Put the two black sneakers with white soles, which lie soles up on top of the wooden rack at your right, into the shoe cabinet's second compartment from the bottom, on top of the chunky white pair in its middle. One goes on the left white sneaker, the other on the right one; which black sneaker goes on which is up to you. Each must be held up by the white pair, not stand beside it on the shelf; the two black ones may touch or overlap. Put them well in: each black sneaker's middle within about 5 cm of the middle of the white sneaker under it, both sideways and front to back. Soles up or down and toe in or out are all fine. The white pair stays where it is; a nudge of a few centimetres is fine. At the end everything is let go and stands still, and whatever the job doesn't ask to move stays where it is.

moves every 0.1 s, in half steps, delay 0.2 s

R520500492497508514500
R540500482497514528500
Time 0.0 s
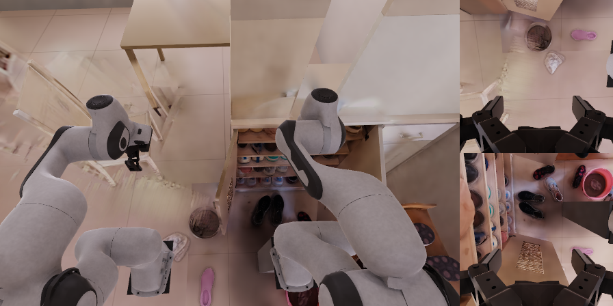C561 R563702361502600500501500400085e564618242 L410703356499600499500499400085e412617239

R572502468494522549500
R582504458495528559500
R587506456495532564500
R584506459498532561500
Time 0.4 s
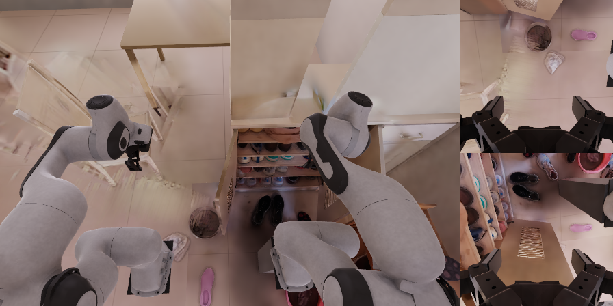C561 R573702356476597499487496401085e566618241 L410703356499600499500499400085e412617239

R579506459499534559500
R582510456497536558500
R586512453498540556500
R586514453497542554500
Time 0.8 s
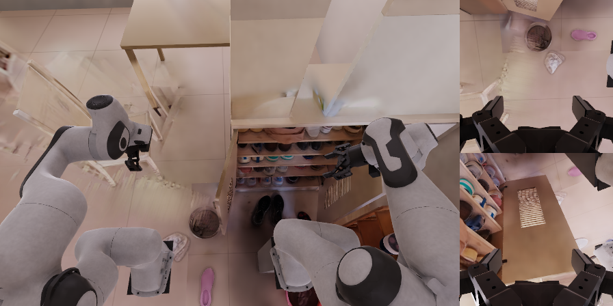C561 R591704347437577510465483408085e571617244 L410703356499600499500499400085e412617239

R583518450494546549500
R585520449493550544500
R585526449489554539500
R583528448486556535500
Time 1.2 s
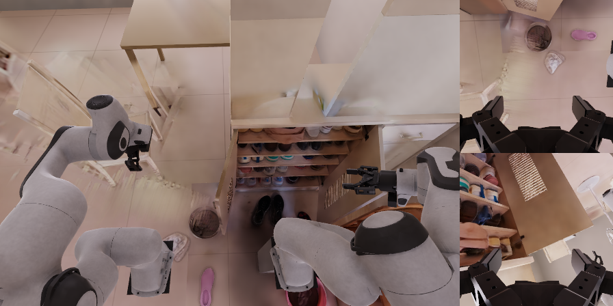C561 R609707336420549534445462425085e577614256 L410703356499600499500499400085e412617239

R580536451480556529500
R577538452475558523500
R575544454472558520500e522502579
R576548450471560518500e522506567
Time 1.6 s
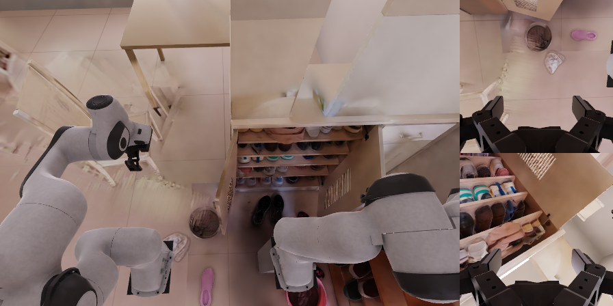C561 R627714324431537562432440459085e583612273 L410703356499600499500499400085e412617239

R575556447468558514500
R574556456466556512500
R574554457465558509500
R575554454462558506500e489498515
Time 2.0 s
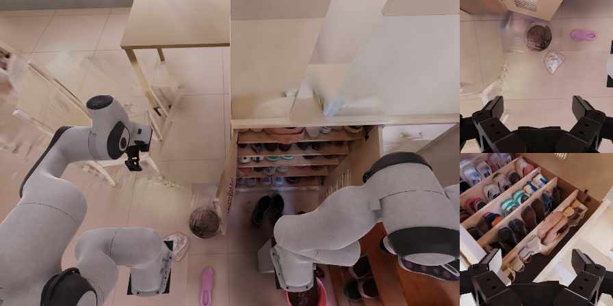C561 R643725313457547577432427506085e587613285 L410703356499600499500499400085e412617239

R570550461462556500500e483504570
R568546462459556497500
R558538460456554492500
R551530469458552488500
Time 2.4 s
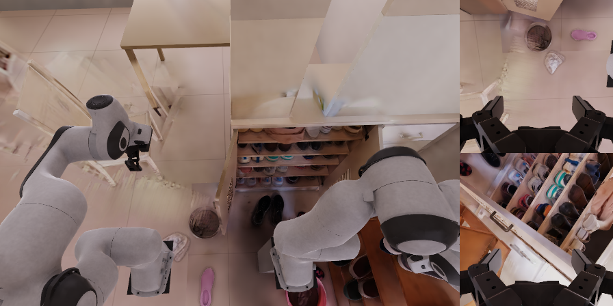C561 R659736303489567574448433553085e584613292 L410703356499600499500499400085e412617239

R543516466458552480500
R536510462457550477500
R524496466457550473500
R517490468457548471500
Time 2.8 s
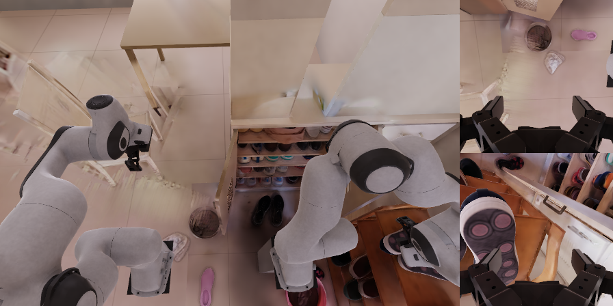C561 R670741294522586547471460587085e574621319 L410703356499600499500499400085e412617239

R507486473462540470500
R501486477469532473500
R499486483479522480500e454534524
R498488487486514485500e471518509
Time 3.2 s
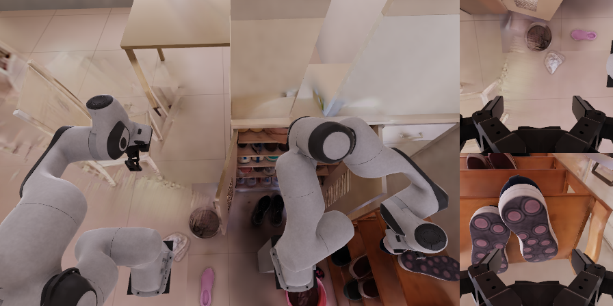C561 R673739287550586509496492600085e556635337 L410703356499600499500499400085e412617239

R501494496494506494500
hold
hold
hold
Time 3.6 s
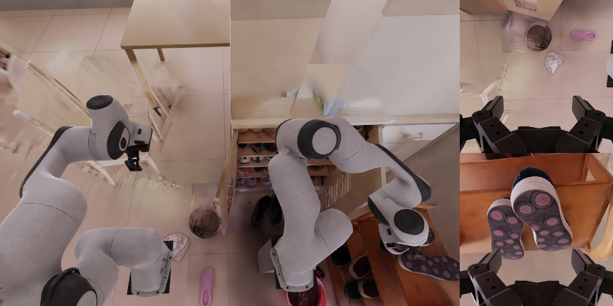C561 R673737285557582497505500600085e550639341 L410703356499600499500499400085e412617239

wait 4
R496528499
R494556498
R494574494
R498566493
R501558498e541528522
